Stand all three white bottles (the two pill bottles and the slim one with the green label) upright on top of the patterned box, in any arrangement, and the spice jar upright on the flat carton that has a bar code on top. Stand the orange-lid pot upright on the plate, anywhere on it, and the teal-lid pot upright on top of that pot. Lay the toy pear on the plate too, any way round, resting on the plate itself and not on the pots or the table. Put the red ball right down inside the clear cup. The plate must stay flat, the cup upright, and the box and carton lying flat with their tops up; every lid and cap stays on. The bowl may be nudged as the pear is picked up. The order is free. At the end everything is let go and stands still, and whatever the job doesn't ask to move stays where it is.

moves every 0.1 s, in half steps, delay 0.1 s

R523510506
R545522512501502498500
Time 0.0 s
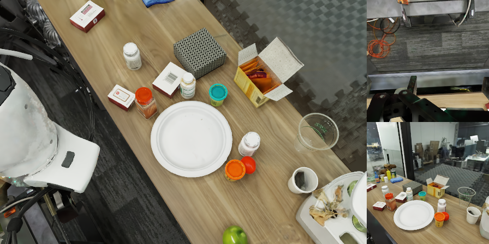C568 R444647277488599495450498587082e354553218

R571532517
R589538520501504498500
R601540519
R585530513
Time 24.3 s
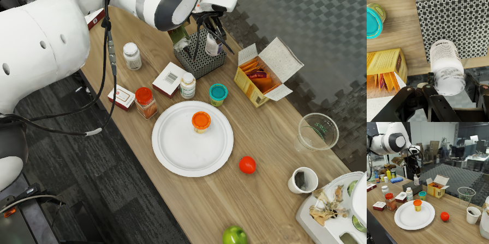C568 R522678386530594514461499592039e422602289

hold
hold
hold
hold
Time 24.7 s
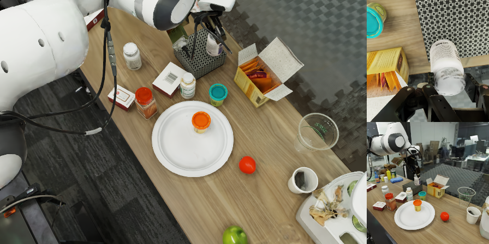C568 R522679385532594513463500593039e422602289

hold
hold
R498500501500500500522
R498500501500500500522
R498500501500500500522
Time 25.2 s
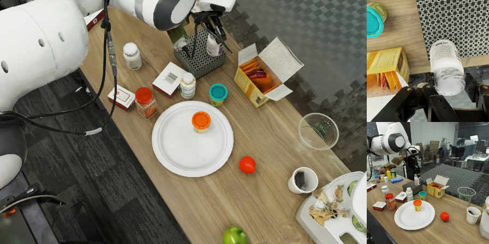C568 R522678385532594513463500593045e422602289

R498500501500500500515
R498500501500500500507
hold
hold
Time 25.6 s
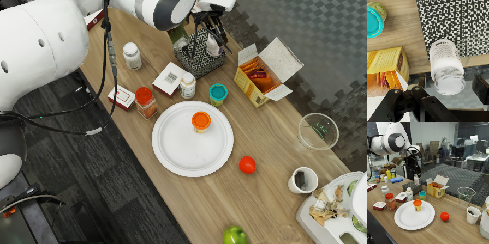C568 R522678386532594513463500593061e421601289

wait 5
R490482493
R479462485
R458462462
R439464438
R430472422497502503500
R422488408497504503507
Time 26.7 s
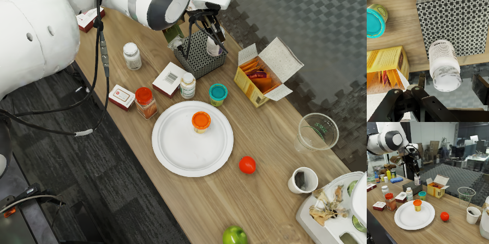C568 R519675384533593514462499593061e419595287

R419500398497504503507
R416510395497504503505
R432506415
R436504421
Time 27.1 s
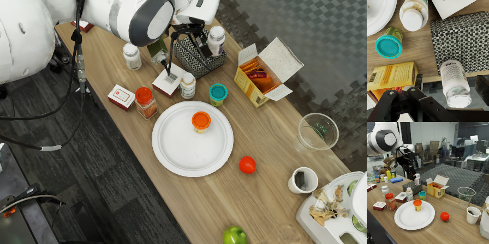C568 R511676374533594513464500593068e413582282

R442502429
R445502432
R451500439
R456496448
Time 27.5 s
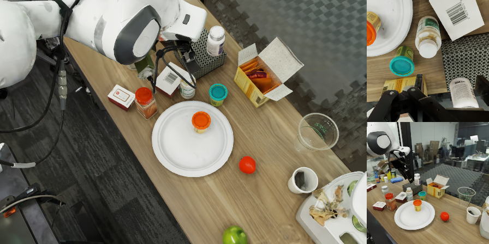C568 R504679365532594512465500593068e409575277

R468492461
R472490466
R477490471
R479492471
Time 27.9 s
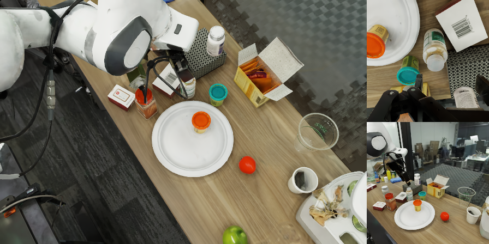C568 R501679361532594512465500593068e407572274

R480492473
R483492476
R483490478
R484490480500502500500
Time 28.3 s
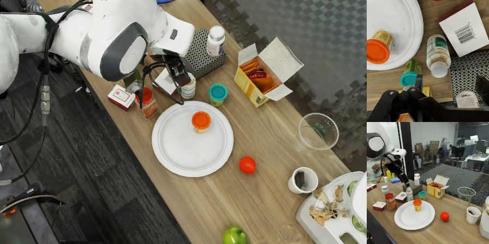C568 R499680358532594512465500594068e406570273

R486490481
R489488484
R492488486
R493488490
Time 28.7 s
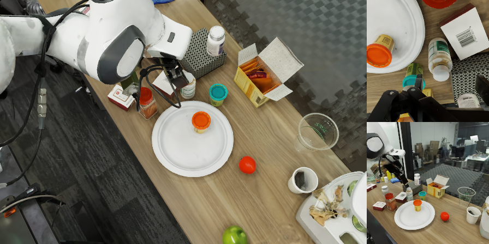C568 R498680357532594512465500594068e405569272

R495488489
R495488491
R495488491
R496488493
R496492495
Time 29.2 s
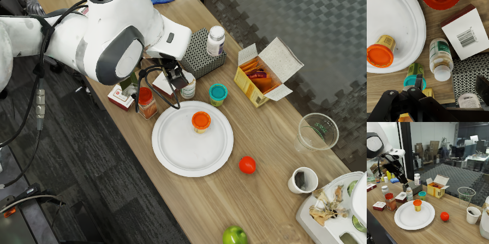C568 R497680357532594512465500594068e405569272

R497496497
hold
hold
hold
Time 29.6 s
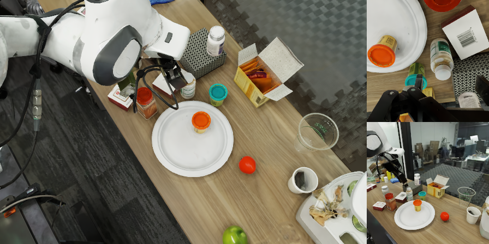C568 R497679356532594512465500594068e404568271

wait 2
R509524504
R517548508
R526574511
R536592517
R538586518
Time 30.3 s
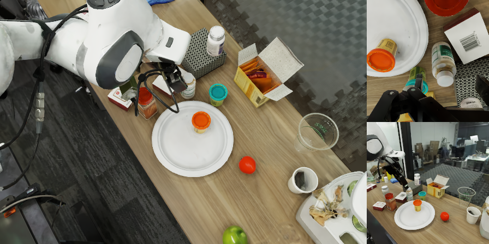C568 R497685355532594511465501594068e406570273

R540572522
R536550523
R531534522
R526522519
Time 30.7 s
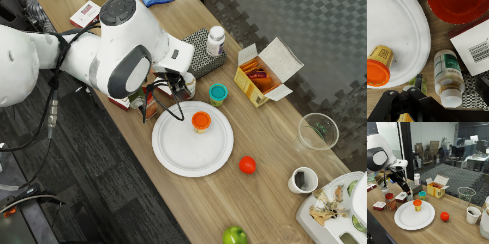C568 R500694356532594510465502594068e409575277

R524518518
R523516516
R521514515
R520514513
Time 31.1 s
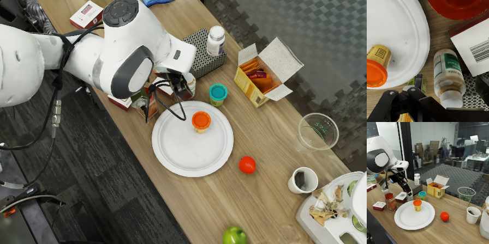C568 R501695357532594510465502594068e410576278

R518512513
R518512513
R516512514
R516512514504502501460
R514510513502502501460
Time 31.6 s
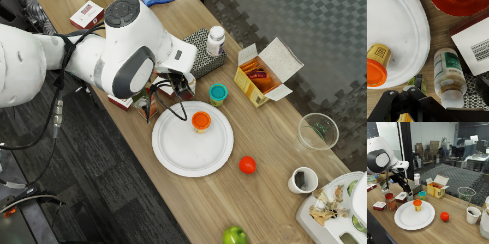C568 R502695357533594510465502594067e410577278

R509508510502500501460
R503504510502500501460
R499502504501500502460
R496500501501498502460
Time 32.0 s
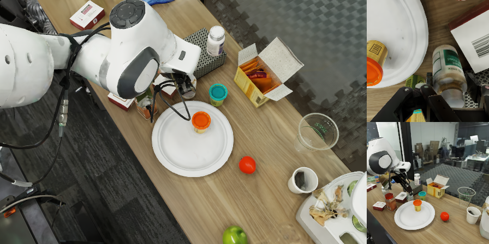C568 R504697358532594511466500594043e412579279

R496500499500498500460
R495500497498498501460
R495500497
R495500497
R495500497
R495500497
R501476496
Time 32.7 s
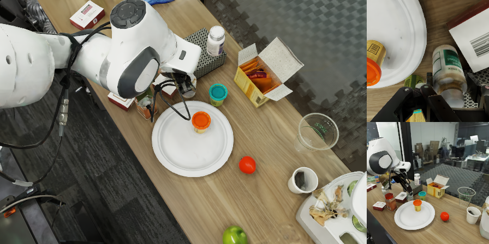C568 R503697359532594512466500594043e412579279

R506452492
R510408491498502501490
R511366488500504500490
R511340501500508500490
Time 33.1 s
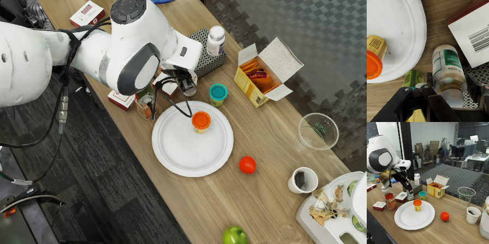C568 R505690359533594512466500594043e410576277

R506330513499510502490
R503376539499510502490
R500428566499510502490
R504474586498510501490
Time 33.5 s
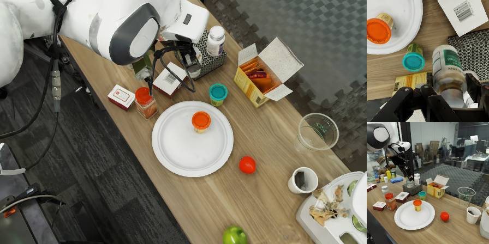C568 R506670362532594511468500595043e408572274

R508498571498510501490
R518510576499510498490
R523512581499512498490
R524508593499514498490
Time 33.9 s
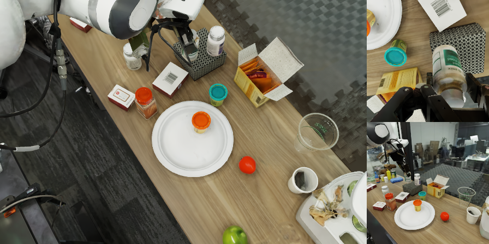C568 R505670374532594510469500595043e409578281

R522504577499512498490
R522512577501512498490
R522520569501512498490
R523522564501512498490
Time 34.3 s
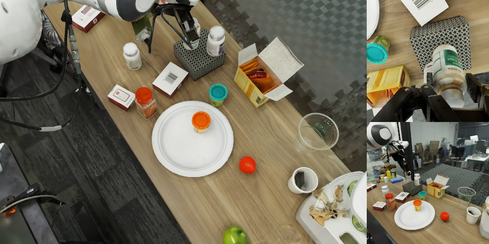C568 R506672384531594509471500596043e411586286

R520520557499512498490
R518520543499510498490
R516518529501510496490
R514516519501508496490
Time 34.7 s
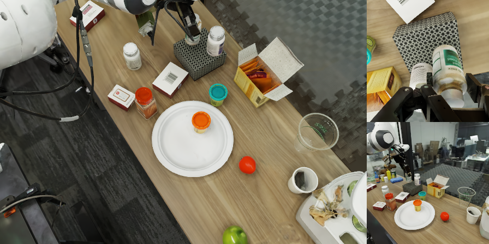C568 R507677391531595509472500596043e414595291

R512512511501508498490
R510508507501508498490
R510506505501508498490
R510504505501508496490
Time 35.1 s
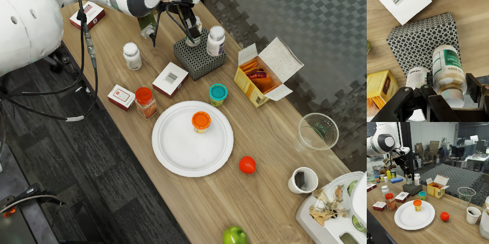C568 R507681392531595508473501596043e415599293

R510502505503508495490
R510500505503508495490
R510502505503508495490
R510502505503508495490
R510502505503508495490
R510502505503508495490
R510502505503506495490
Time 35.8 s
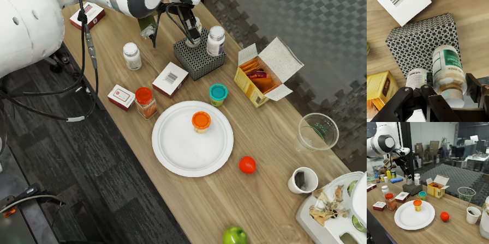C568 R507682392531595508473501596043e415600293

R509502504501506496490
R509502502
R506502500
R506502498
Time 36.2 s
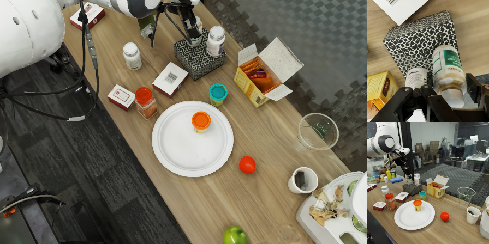C568 R508682393532594508476500597043e415600293

R504502499
R503502497
R503502497
R501502496
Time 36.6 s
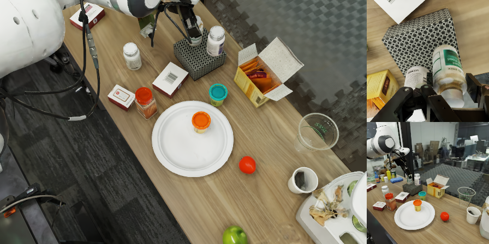C568 R508682393533594508476500597043e415601294

R501502496
R501502496
R501502496
R501502496
R501502496
R501502496498500501522
R501502496498500501522
R501502496498500501522
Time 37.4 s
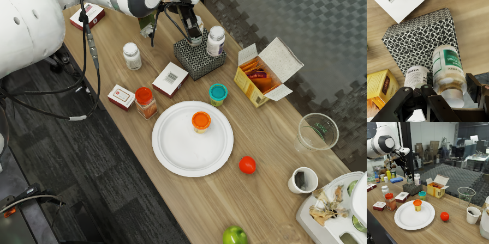C568 R508682393534594508476500597046e415601294

R498498499501500502516
R497488503502498501507
R495482505
R495482505
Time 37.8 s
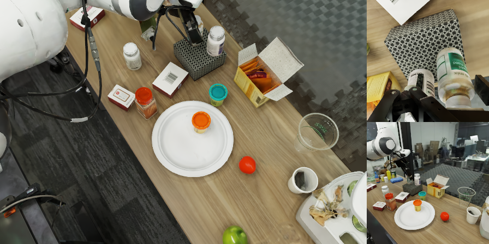C568 R509684392534594507476501597065e415602294

R495486504
R492492500
R493496498
R493500498
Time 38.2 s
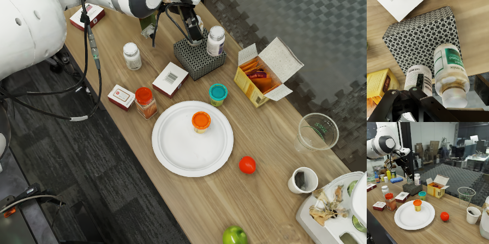C568 R509682393534594508476500597065e415602294

R495502495
R488482493
R481460491
R469420488
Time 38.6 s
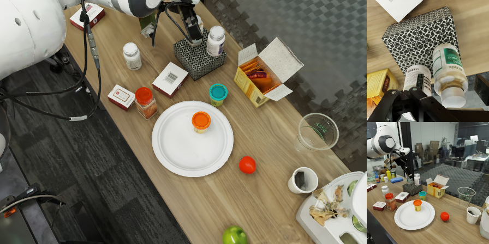C568 R509681393533594508476500597065e415600293

R460390484
R476402459495498505505
R493426433494498508505
R504462434494498508500
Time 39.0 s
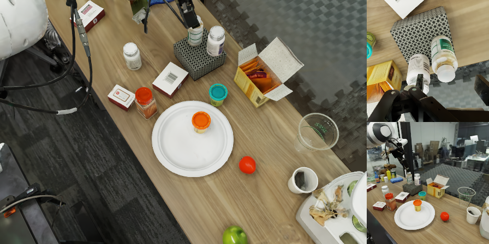C568 R506667391532594509476499597068e412593290

R518500426496498509500
R524526423496498509500
R526538418499498511500
R531538418500498508500
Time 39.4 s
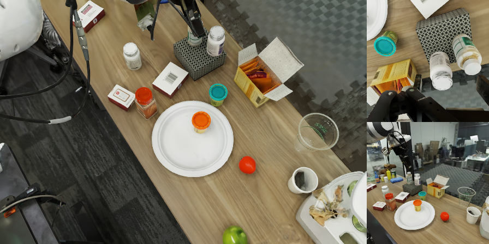C568 R509664380529596505476502597070e413586285

R533534420502498508500
R534530422502498508500
R532532424502498508500
R531536427504498507500
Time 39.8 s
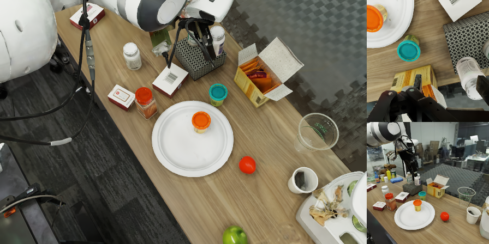C568 R516671365524597503476503597070e416584280

R532540429504498507500
R525550443504498507500
R520554461504498505500
R512552478503498503500
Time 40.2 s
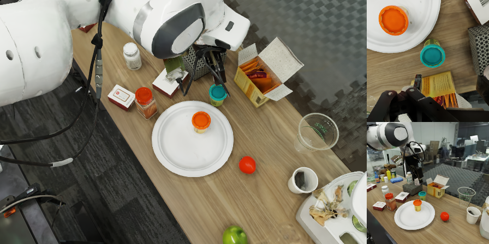C568 R520677354519598502476502597070e419583277

R512548490505498503500
R513544496
R515532502
R518530505504498499500
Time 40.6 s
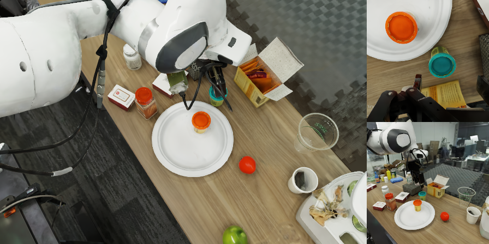C568 R519682351517599502475502597070e420583276

R517528508
R515528510
R517530510
R517526510
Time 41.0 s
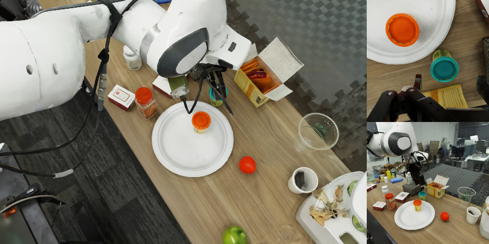C568 R519685350516599502475502597070e421584276

R517524510504500499500
R517524510
R517520510
R520518511
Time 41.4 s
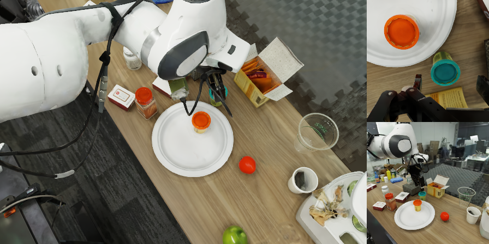C568 R519687350516599502475502597070e421585276

R520514511
R520512511
R520512513
R520512513
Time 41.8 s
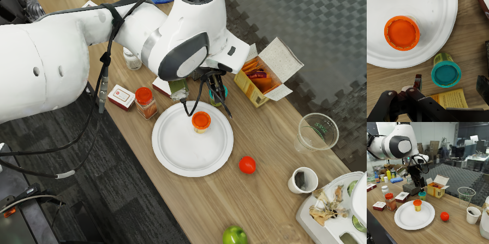C568 R519688350516599502475502597070e422585277

R517510510
R515506508
R510502505
R507498504
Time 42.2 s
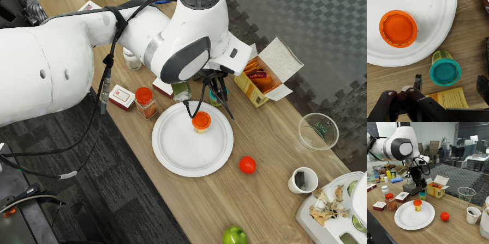C568 R521690351516599504475501597070e422586277

R502498501
hold
hold
hold
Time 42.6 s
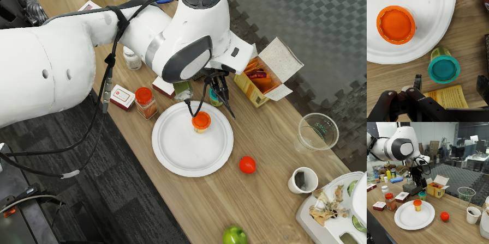C568 R522689352517598504475500597070e423587277

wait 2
R501522498
R504544501
R507554502
R509556504
R512544505
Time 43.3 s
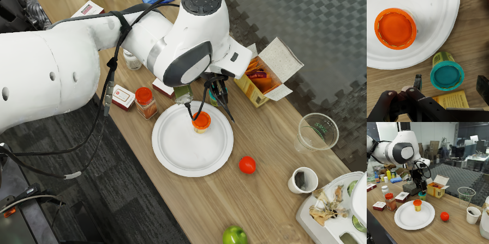C568 R522695351516599503475501597070e424589278

R512532507
R510518507
R510510505
R507506504
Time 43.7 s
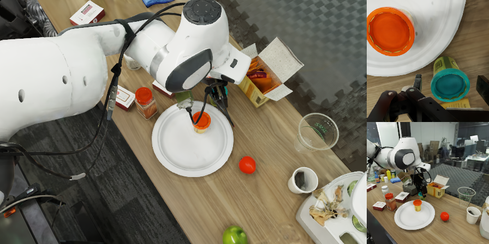C568 R522700351516599503475501597070e425593279

R507504504
R507502504
R505502505
R505502503
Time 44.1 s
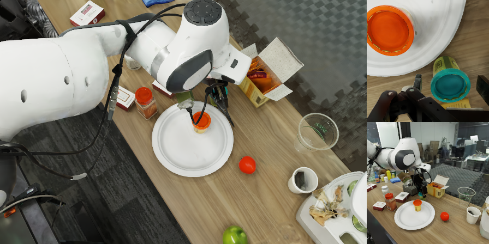C568 R523701352516599503475501597070e425593280

R505502503
R505502503502500501460
R502500501502500501460
R501500502501500502460
